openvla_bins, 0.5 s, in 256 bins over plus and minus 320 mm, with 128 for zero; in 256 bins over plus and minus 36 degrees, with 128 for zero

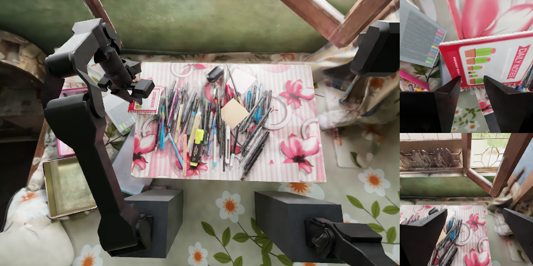R 299 -145 290, 2 -61 79, 100 2 -2, 86. L -226 -111 658, 16 55 82, 93 19 -31, 35. Camera 634, -3 -21 -98

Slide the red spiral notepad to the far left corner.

128 128 128 128 128 128 255 127 133 126 126 127 134 105
